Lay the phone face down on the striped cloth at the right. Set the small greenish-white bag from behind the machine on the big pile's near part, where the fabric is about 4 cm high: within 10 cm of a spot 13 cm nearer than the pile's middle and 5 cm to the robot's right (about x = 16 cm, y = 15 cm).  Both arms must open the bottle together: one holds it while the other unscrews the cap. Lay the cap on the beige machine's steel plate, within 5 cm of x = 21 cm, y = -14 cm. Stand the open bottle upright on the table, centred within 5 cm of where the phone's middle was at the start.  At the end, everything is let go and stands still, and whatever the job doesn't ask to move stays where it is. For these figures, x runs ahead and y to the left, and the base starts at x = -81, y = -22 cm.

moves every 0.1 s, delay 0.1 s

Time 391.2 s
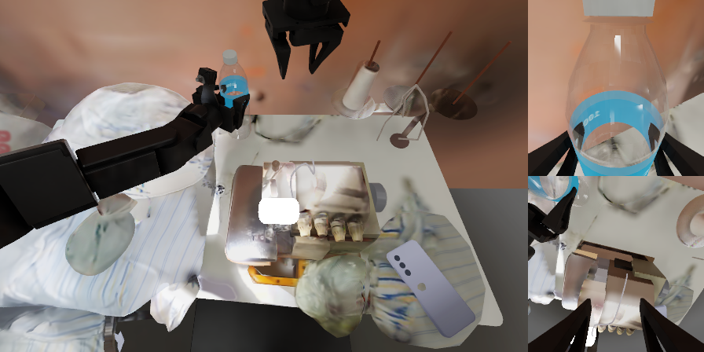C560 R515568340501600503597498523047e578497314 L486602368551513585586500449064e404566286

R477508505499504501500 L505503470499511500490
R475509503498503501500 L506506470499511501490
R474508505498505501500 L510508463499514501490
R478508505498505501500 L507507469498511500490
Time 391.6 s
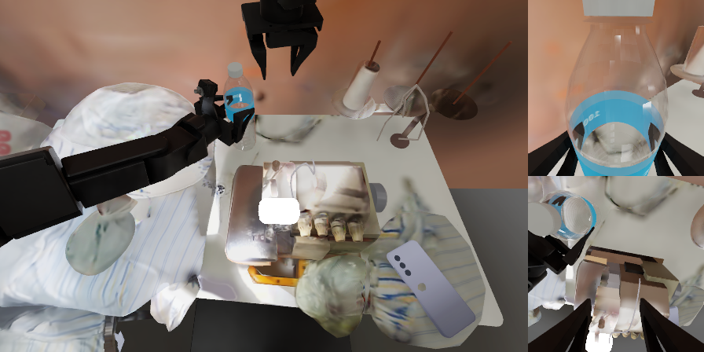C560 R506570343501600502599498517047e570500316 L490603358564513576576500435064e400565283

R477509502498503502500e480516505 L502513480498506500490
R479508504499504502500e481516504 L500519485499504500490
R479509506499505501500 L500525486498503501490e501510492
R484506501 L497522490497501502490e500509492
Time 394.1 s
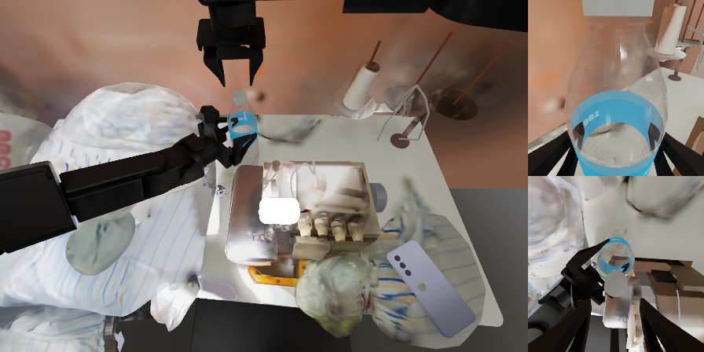C560 R489579347500600499600500506047e551510318 L491611349572514568568500427064e399567280

R502510503
R501510501
R501510501
R501507501
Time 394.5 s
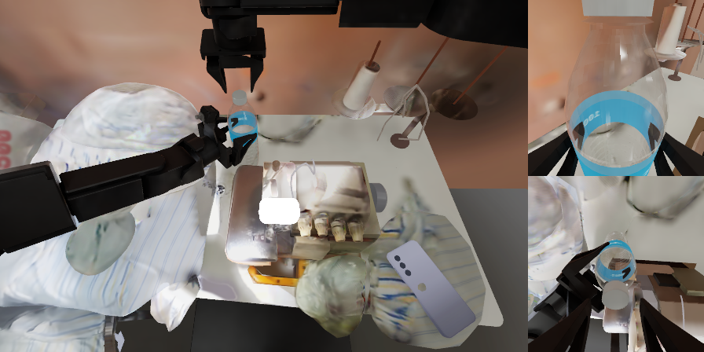C560 R489583348499600499600501505047e551513319 L491611349572514568568500427064e399567280

R501506501
R501507501
R501510500
R501507500
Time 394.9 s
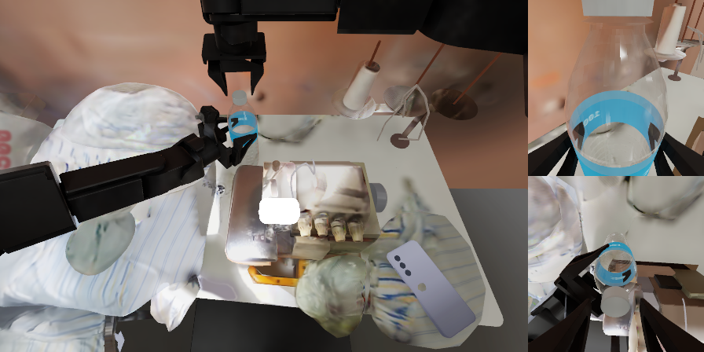C560 R489585348499600500600501505047e551515319 L491611349572514568568499427064e399567280

R501504500
hold
hold
R500501500501500499460
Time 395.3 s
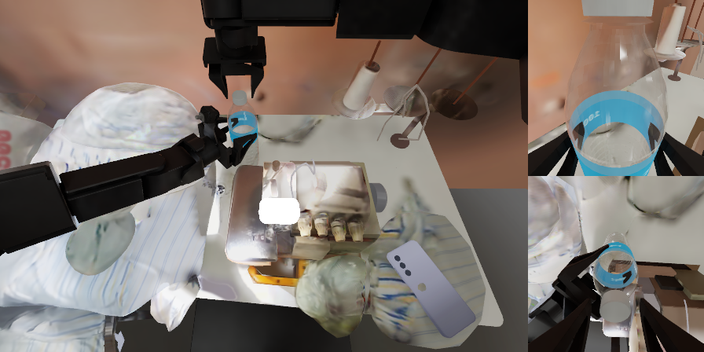C560 R489586348499600499600501505047e551516319 L491611349572514568568499427063e399567280

R500501500501500499460
R500500499500500499467
R500500499500500500473
R500500500500500500473
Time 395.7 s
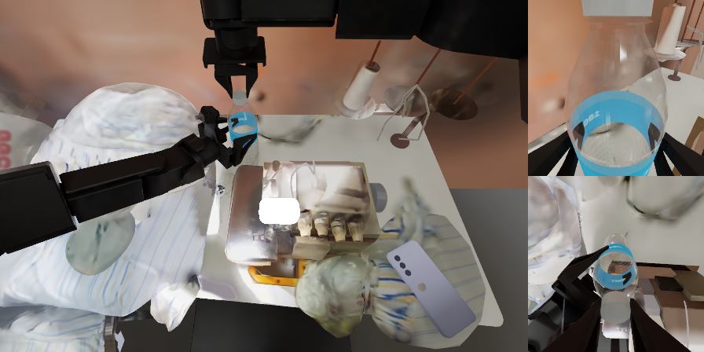C560 R489586348500600500600500505028e551515319 L491611349572514568568499427063e399567280

R500500499500500500473
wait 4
R500500499500486500490
R500500500500472500490
R503500499501460499490
R504500499501453499490
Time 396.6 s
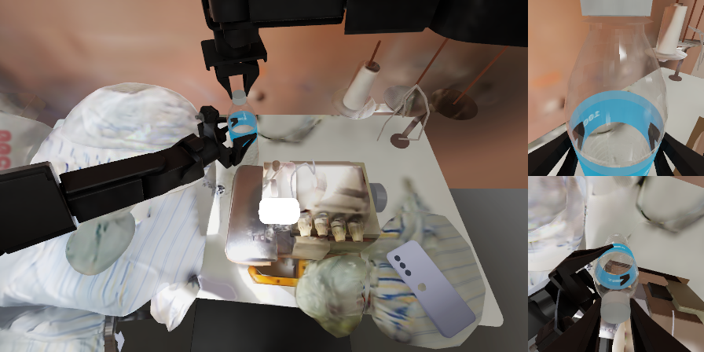C560 R488586348499600499594501533028e552513319 L491611349572514568569500428063e399567280

R504500499501450499490
R505500500500451499490
R505500501500451499490
R504500503500452499490
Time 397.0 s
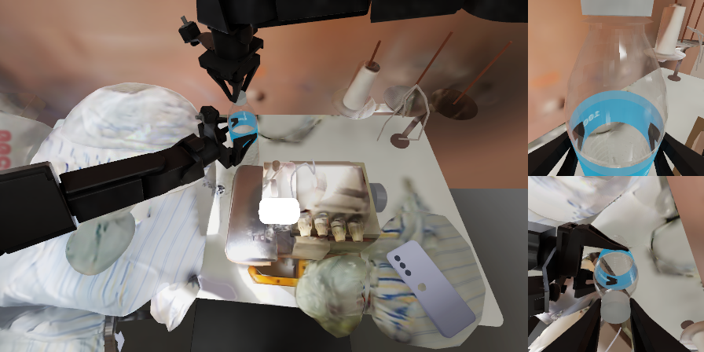C560 R488586347499600501545500590028e555508318 L491611349572514568568499427063e399567280

R505499505500453499490
R504501506501454499490 L499499501
R504499507501477499490 L499499501
R504497507
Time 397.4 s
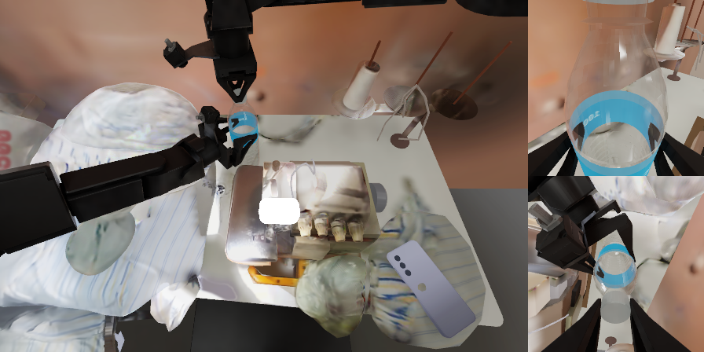C560 R488585346499600500477499597027e553507318 L491611349572514568568499427063e399567280

R505488506
R505478506
R503481505
R501486505 L498500501
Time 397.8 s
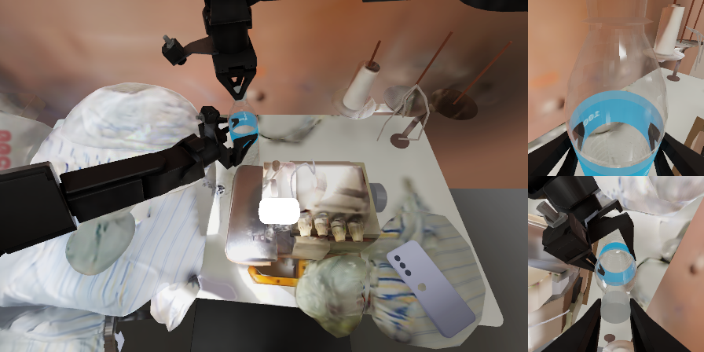C560 R488583347500600499477501597027e552506318 L492611349573514567568499427063e399567280

R502493503
R502495502
R501495502 L498500501
R500496501
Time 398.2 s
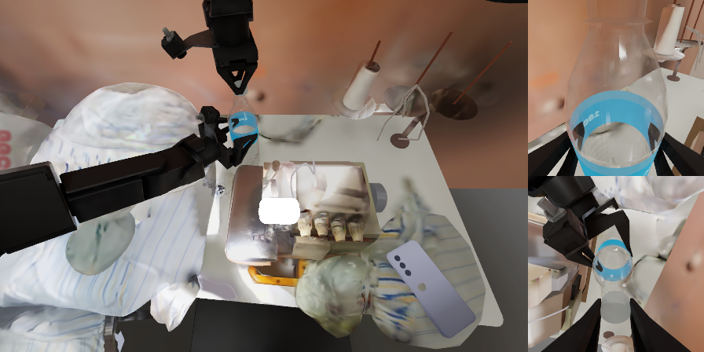C560 R489581348500600500477500597027e552505318 L492611349573514567568499427063e399567280

R499496501
R499497501
R499498500
hold
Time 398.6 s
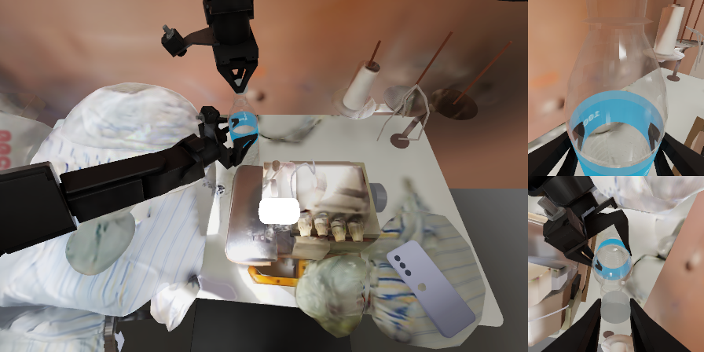C560 R489581348500600500477500597027e552504318 L492611349573514567568499427063e399567280

hold
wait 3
L501500500500500500537
L500500500500500500537
L500500500500500500532
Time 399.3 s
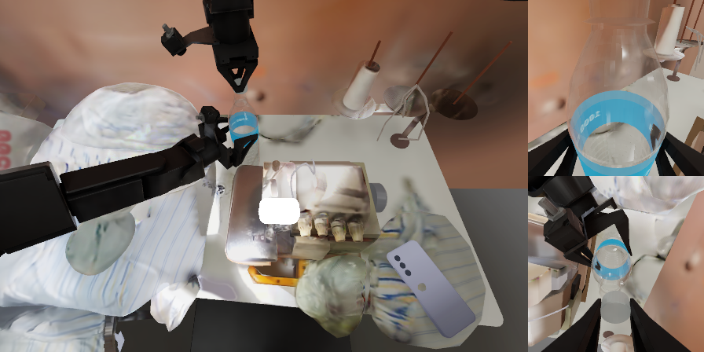C560 R489580348500600500477500597027e553504318 L492611349573514567568499427077e399567280

L500499500500500500512
hold
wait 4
L492493493
L484486485
